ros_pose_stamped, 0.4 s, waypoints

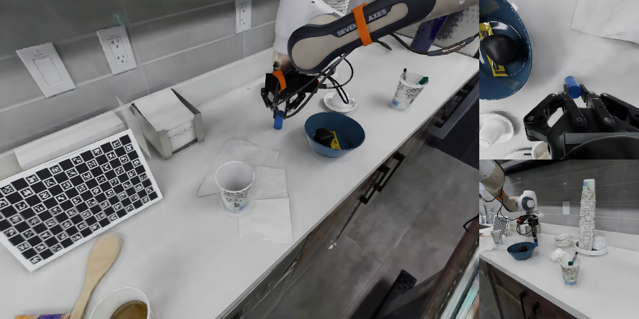R 692 74 55, 0 0 -100, 71 71 0, 30. Camera 267 607 556, 52 -44 -73, -64 -77 1
pose: {position: {x: 0.6923, y: 0.0740, z: 0.0547}, orientation: {x: 0.382, y: 0.924, z: 0.000, w: 0.003}}
gripper: {position: 0.0300}

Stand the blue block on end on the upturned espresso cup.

pose: {position: {x: 0.6871, y: 0.0522, z: 0.1047}, orientation: {x: 0.379, y: 0.926, z: -0.002, w: 0.000}}
gripper: {position: 0.0000}
